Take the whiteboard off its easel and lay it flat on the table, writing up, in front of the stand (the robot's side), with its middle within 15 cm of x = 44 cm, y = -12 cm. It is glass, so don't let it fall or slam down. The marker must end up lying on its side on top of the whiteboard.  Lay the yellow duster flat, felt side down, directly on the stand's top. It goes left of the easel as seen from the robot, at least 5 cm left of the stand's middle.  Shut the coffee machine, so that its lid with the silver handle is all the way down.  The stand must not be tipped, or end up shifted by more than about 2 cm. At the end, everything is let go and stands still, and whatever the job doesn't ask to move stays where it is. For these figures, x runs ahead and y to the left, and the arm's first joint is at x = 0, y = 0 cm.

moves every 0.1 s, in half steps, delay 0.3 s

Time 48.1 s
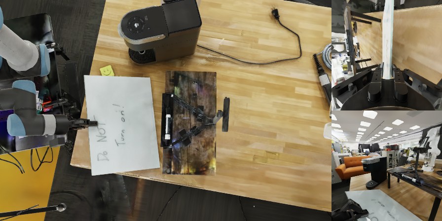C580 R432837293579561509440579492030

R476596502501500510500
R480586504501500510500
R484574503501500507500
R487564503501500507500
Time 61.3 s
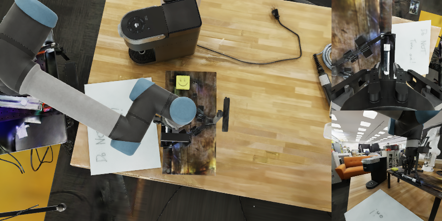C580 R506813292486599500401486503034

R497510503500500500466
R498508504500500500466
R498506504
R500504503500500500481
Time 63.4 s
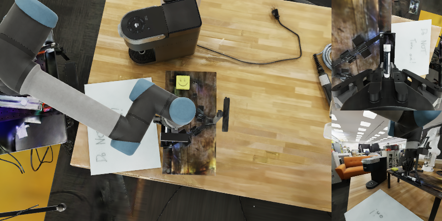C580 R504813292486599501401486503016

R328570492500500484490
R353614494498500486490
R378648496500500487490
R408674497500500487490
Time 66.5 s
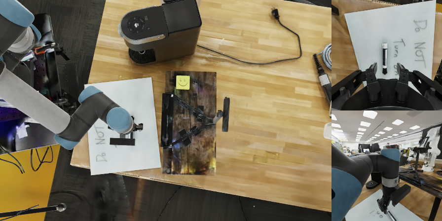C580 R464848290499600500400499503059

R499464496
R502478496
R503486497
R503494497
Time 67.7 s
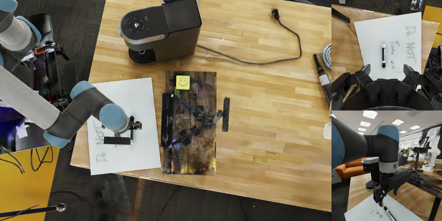C580 R462834290500600500400500503085

R497504503
hold
hold
hold
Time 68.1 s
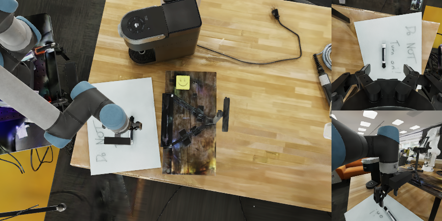C580 R462835290500600500400500503085

hold
hold
hold
hold
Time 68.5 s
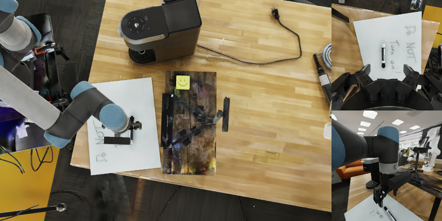C580 R462835290500600500400500503085

hold
hold
hold
hold
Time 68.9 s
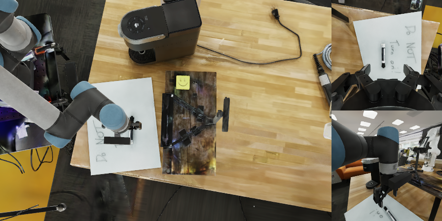C580 R462835290500600500400500503085

hold
hold
hold
hold
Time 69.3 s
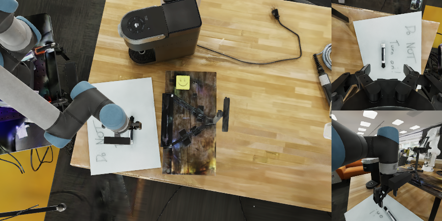C580 R462835290500600500400500503085

done
